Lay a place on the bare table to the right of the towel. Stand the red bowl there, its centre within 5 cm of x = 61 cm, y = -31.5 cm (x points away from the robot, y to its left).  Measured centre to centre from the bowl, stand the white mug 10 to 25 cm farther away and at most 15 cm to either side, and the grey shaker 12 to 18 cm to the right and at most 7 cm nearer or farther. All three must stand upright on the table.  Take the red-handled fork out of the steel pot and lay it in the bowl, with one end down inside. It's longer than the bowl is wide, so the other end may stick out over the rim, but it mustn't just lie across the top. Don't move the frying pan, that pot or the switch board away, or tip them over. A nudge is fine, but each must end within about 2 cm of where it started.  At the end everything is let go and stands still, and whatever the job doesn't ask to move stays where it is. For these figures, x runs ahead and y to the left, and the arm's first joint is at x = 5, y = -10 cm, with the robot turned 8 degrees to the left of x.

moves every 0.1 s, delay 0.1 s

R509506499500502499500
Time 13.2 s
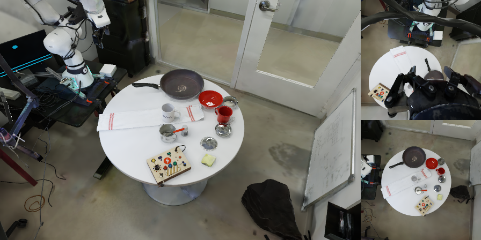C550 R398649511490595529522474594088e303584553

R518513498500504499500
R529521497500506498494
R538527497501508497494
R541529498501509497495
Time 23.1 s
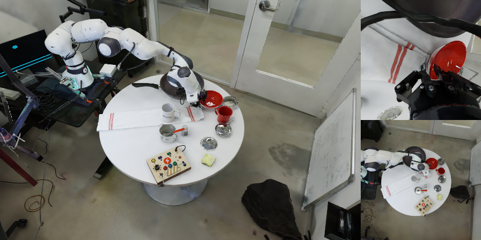C550 R531756502537591519571459557026e403658531

R499500499500500500479
R499500499500500500489
hold
hold
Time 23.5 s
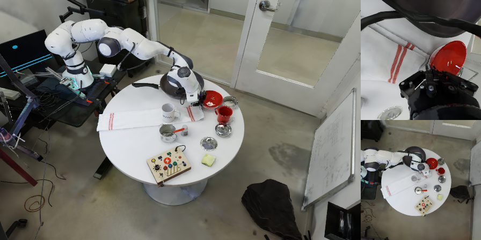C550 R531756502537591519571459557004e403658530

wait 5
R499491499
R499482500
R500464501
R499447501
R496444502
R492447503
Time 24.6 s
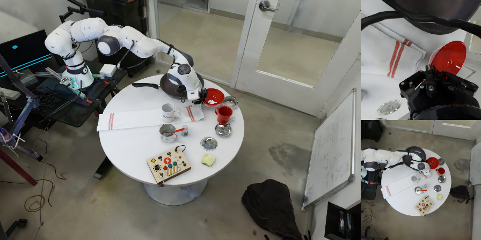C550 R534748501539590519570458558004e403655530

R490465504500500503496
R489481504500500503496
R489493504500500503496
R490498504
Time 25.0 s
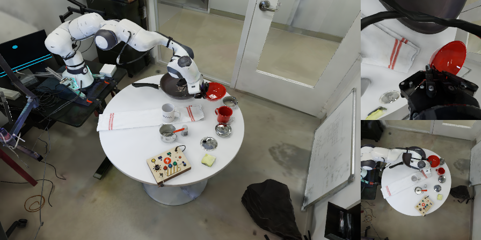C550 R534738501539590519570458558004e402648530

R491497504
R493495504
R494494503
R496494503
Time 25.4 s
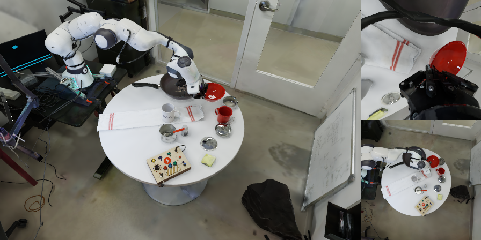C550 R532738501538591519570459558004e401646531

R497496502
R498499501
hold
R500502500
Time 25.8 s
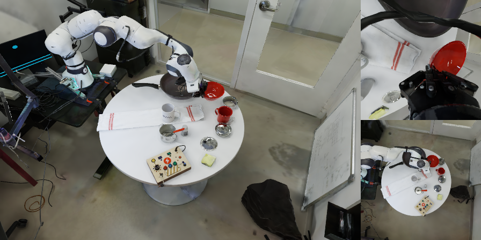C550 R531737502537591519571460558004e401644532

R502502500
R502501500
R503500500
R503500500
R503500500
R503500500
R503500500
R503500500
R503500500
R503500500
R502501500
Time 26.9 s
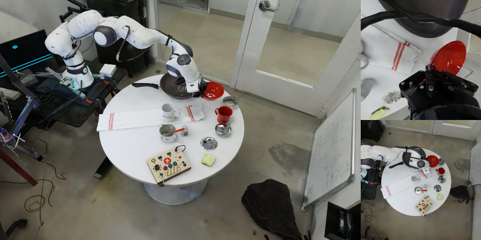C550 R531737502536591519571460558004e401644532

R502501500
R502502500
R502502500
R495495496
R487488492
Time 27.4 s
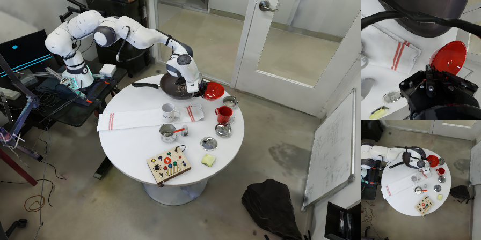C550 R531737502537591519571460558004e401643531

R472475484
R458463476
R448462474
R443465476
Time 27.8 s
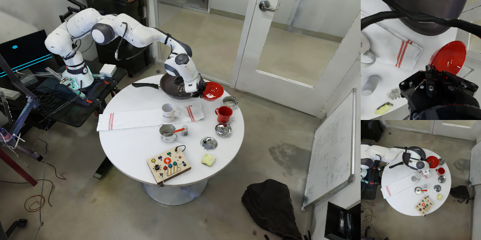C550 R528732497537591518572459556004e399639530

R440471480
R451482490
R451488491
R450493490
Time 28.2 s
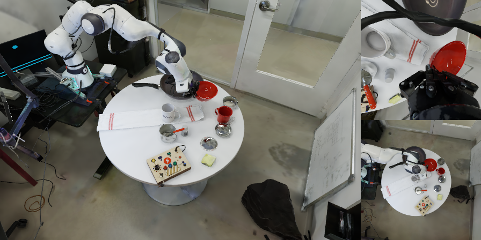C550 R516724488537591519572459555004e393626528

R446494486499497499496
R454494489
R453493488
R452493487499497499496
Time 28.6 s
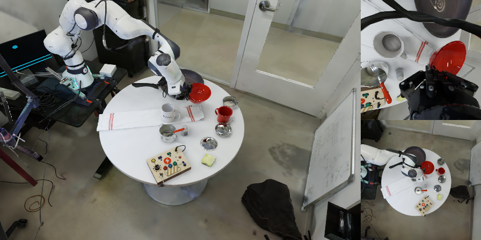C550 R506724483536591519573459555004e388619527

R448493486499497499496
R456494490498498498496
R455493489498498498496
R452493489498497498496
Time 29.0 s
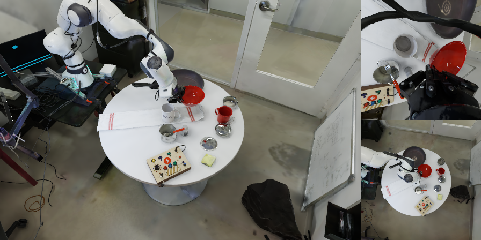C550 R496724477536591519573460555004e384614525

R448494487498497498496
R456494491498497499496
R454493490498497499496
R453493489499497499496
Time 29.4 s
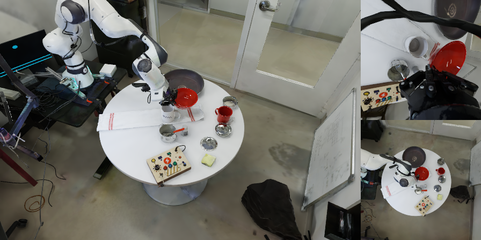C550 R485723471536591519573460555004e379610523

R449493487499497498496
R456494491499497498496
R454494491499497499496
R453493491499497499496
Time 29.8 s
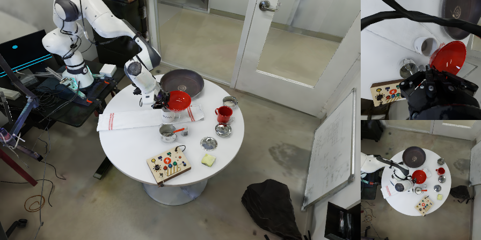C550 R475723464536591519573459555004e375606521

R449493490499497499496
R457493495499496499496
R455493494500496499496
R453493494500496499496
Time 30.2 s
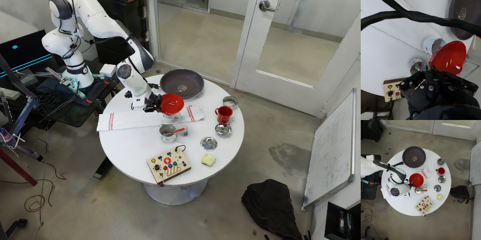C550 R465723458536591518573460555004e371604520

R449493491500496499496
R457493496500496498496
R456493496501496498496
R455493496501496498496
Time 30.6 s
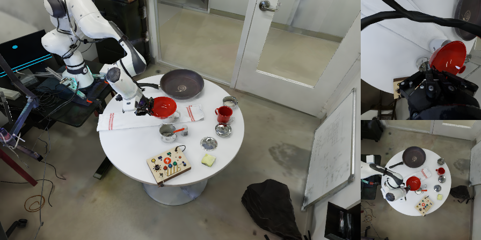C550 R455722452536592518573460555004e367602519

R451493493500496499496
R459494497500496499496
R458493496500496499496
R456494496500496499496
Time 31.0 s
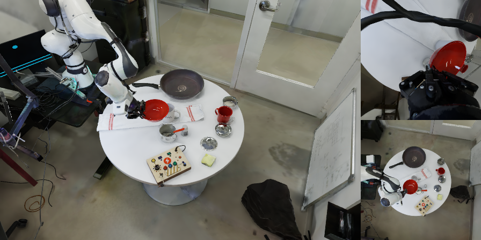C550 R445722446536591518573460555004e363600517

R451494493500496499496
R459494497500496499496
R458497497500496499496
R457500496500496499496
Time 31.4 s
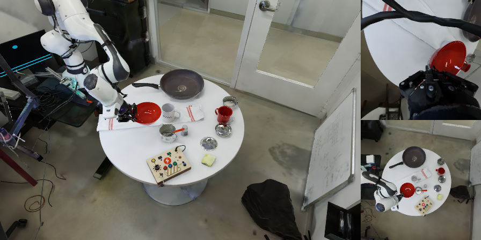C550 R434722440536591518573460555004e360599515

R456503495500496499496
R455512495500496499496
R458520495500496498496
R467521499500496498496
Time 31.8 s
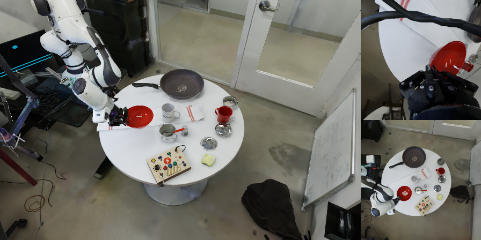C550 R424723434536591518573460555004e358599513

R474530501500496499496
R478536501500496499496
R482542501500496499496
R483545499499497499496
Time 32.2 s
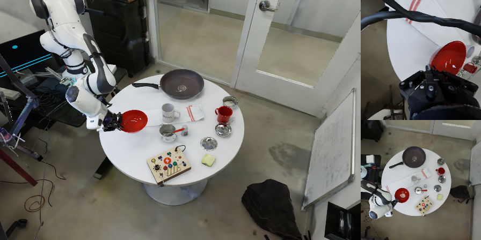C550 R416731433537591519573459555004e358602509

R486545496498497499496
R489541495498497499496
R492532496497497499496
R494526496497498499496
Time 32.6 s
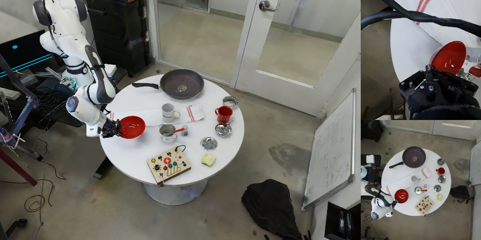C550 R412744432536591521573459555004e361607504

R495521497497498499496
R495518498497498498496
R495514498497497498496
R495512499498497498496
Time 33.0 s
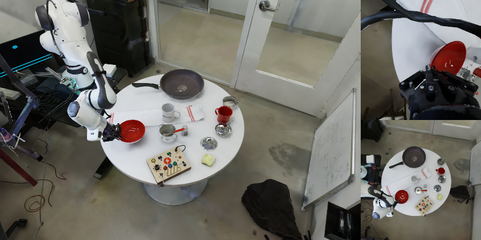C550 R411750431536591520573459555004e362611502

R495511499498497499496
R496509500498498499496
R497510501498498499496
R497511501497498498496
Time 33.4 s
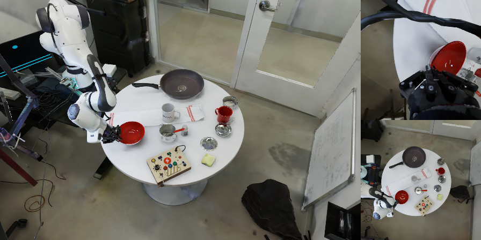C550 R410753430536591520573459555004e363613500

R496510501497498498496
R496508501497497499496
R496505501498497499496
R497503501498498499536
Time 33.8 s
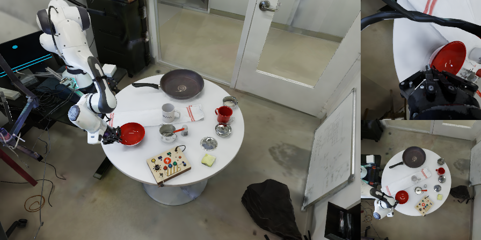C550 R410755430536591520573459555004e363614499

R496502501498498499536
R496502502498498499535
R496502502498498499525
R496502503498498500516
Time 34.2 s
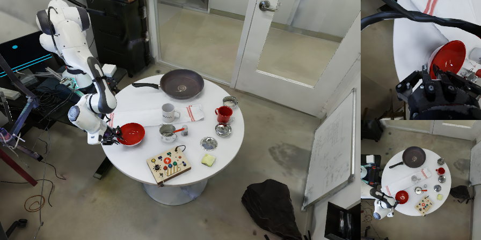C550 R410755430537591520572459556029e363614499

R496502504499499500506
R497501504
R499499504
R500498502
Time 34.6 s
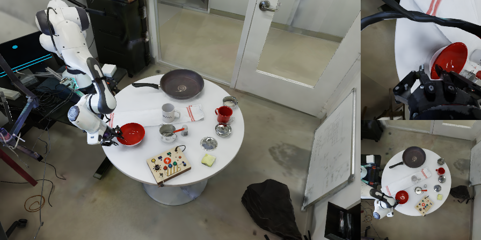C550 R409756430537591519571459558040e362614498

R500497501
R500497501
R500497501
R500497501
R500497501
R500498501
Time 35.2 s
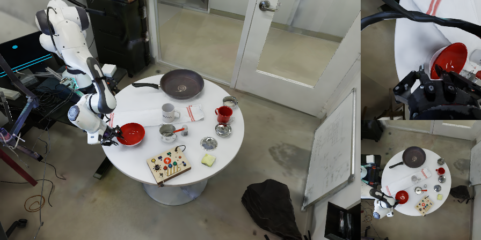C550 R410756430537591519571459558040e362614498

hold
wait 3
R498491499
R497481498
R494462497
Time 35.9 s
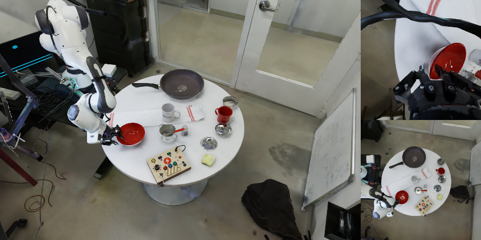C550 R410755430537591519571459558040e361613499

R490446496500500500500
R503441503495497498500
R517442510490495497500
R531459518486493496500
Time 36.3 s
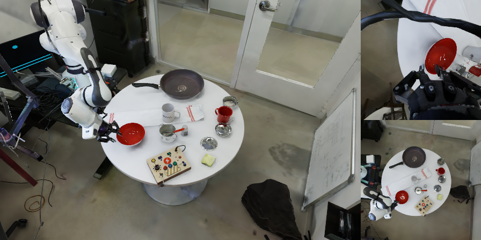C550 R410741427540590514569460560040e358606504

R539475521482492495500
R532490518486494496500
R531496516485494496494
R532497512484494495494
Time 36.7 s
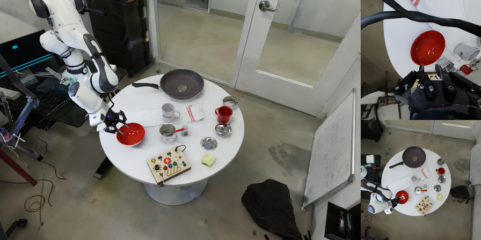C550 R422732432545589503562466571039e357600512

R527496508486494495500
R532494509485494495500
R536492508484493494500
R531493507486494495500
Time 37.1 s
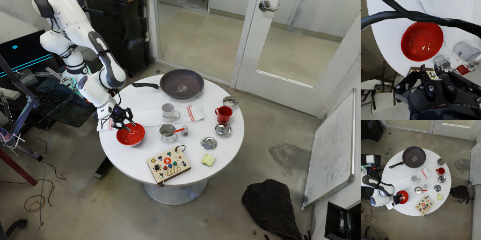C550 R431731436551586492556474579034e358599514

R535493507486494495500
R539493505484494494500
R538494502486494494500
R543497501486494494495
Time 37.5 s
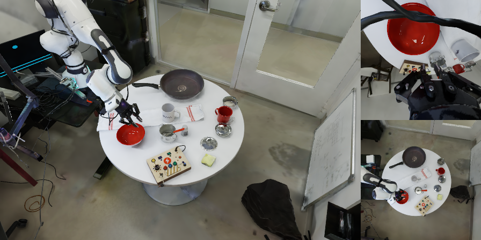C550 R441729441556581483550483585034e360599515

R547501499486494494495
R551505499485495495500
R552510499487496496500
R549513498489497498500
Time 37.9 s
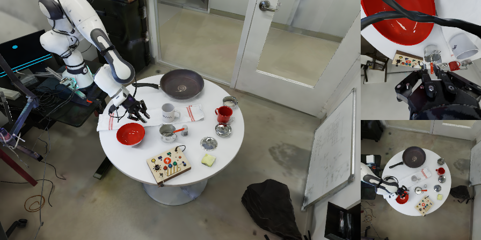C550 R452726445564573476544491589029e364601516

R543514495491497499500
R536513492493498500500
R530511490494499500500
R525510489495500500500
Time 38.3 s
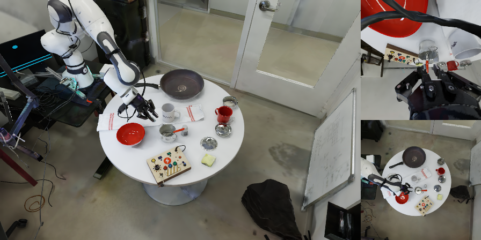C550 R462728448566570473541496591029e370605517

R522510490496500500500
R520509490497500500500
R518509491
R518509491
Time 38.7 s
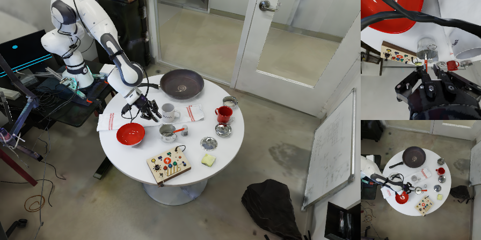C550 R467730449567569472541497591029e373607518

R517509491
R516509491
R514508491
R511507490
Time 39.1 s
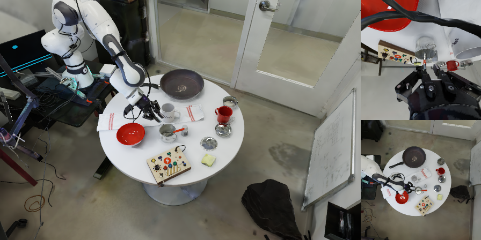C550 R469731449567569472541497591029e375608518

R509506490
R509505490
R508505490
R508505490
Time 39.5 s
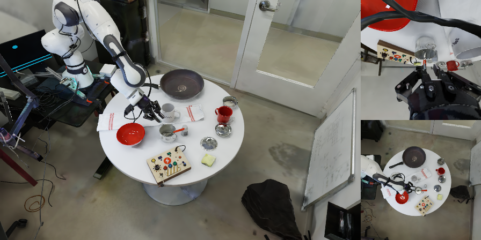C550 R470731449567569472541497591029e375609518

R508505492
R506504494
R504502497
R501500498
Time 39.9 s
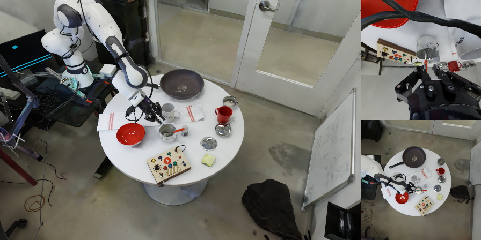C550 R472732447566569471541499591029e377611517

hold
R499498500
R499498501
R499498501
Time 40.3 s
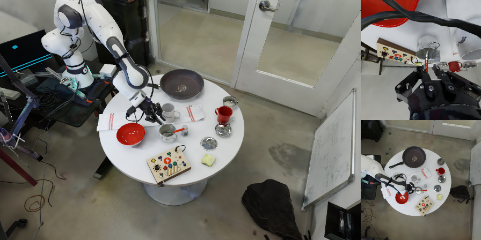C550 R472732446566569470541500591029e378612517

R499498501
R499498501
R499498501
R499498501
R499498501
R499498501
R499499501
R499499501
R499499501
R499499501
R499499502
R498499502
R498500502
R498500502
hold
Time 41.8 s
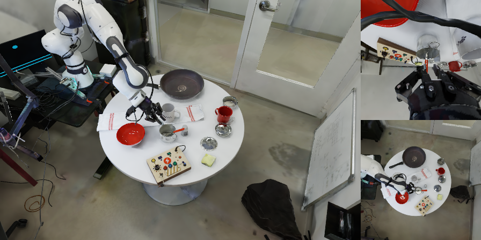C550 R472732446566569470541500591029e378612517

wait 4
R506508497
R510516495
R515525492
R521534489
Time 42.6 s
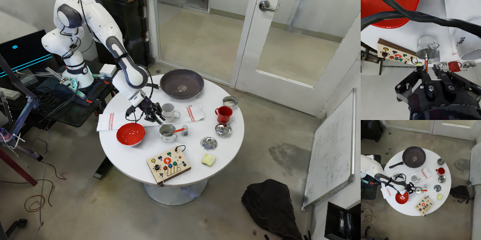C550 R471733447566569471541499591029e378612517

R525538486
R526538485
R522530486
R520526487499502500500
